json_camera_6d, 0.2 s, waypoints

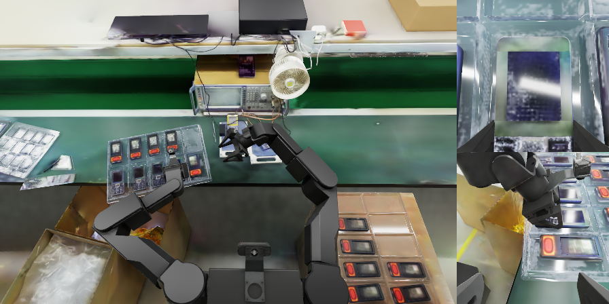R -20 4 1119, -84 46 29, -25 -80 55, 70. L -229 86 1256, -10 0 99, 98 -19 10, 53. Camera 1860, -3 -56 -83
{"right": {"position": [-0.020, 0.004, 1.119], "rotation": [-0.480, -0.389, -0.786, -0.245, -0.801, 0.546], "gripper": 0.070}, "left": {"position": [-0.229, 0.086, 1.256], "rotation": [-0.188, -0.982, -0.015, 0.977, -0.189, 0.102], "gripper": 0.053}}

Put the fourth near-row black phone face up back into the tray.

{"right": {"position": [-0.020, 0.004, 1.119], "rotation": [-0.480, -0.390, -0.786, -0.245, -0.801, 0.546], "gripper": 0.070}, "left": {"position": [-0.228, 0.089, 1.258], "rotation": [-0.192, -0.981, -0.009, 0.977, -0.192, 0.095], "gripper": 0.042}}
